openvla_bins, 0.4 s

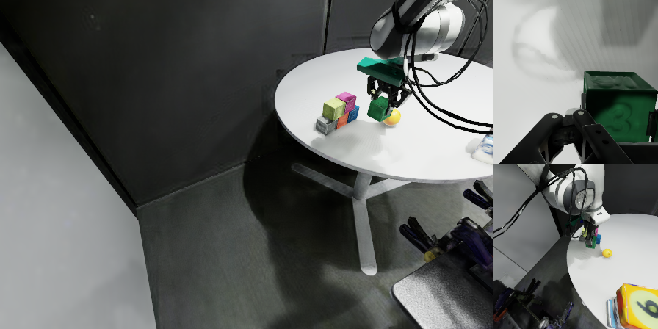R 443 -184 829, 9 69 72, -55 -57 61, 49. Camera 614, -11 -70 -70

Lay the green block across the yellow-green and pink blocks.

96 100 137 128 128 129 25
